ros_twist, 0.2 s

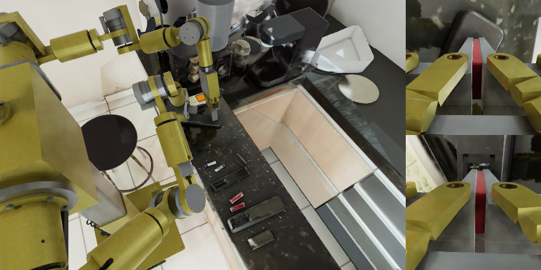R 453 91 37, 20 32 -93, -48 -79 -38, 0. L 559 44 31, -2 -41 -91, -5 -91 41, 0. Camera 269 -454 811, 23 48 -85, 90 -43 0

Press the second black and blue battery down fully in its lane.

right_twist: {linear: {x: -0.001, y: 0.001, z: -0.018}, angular: {x: 0.00, y: 0.00, z: 0.00}}
right_gripper: {position: 0.000}
left_twist: {linear: {x: 0.000, y: 0.000, z: 0.000}, angular: {x: 0.00, y: 0.00, z: 0.00}}
left_gripper: {position: 0.000}
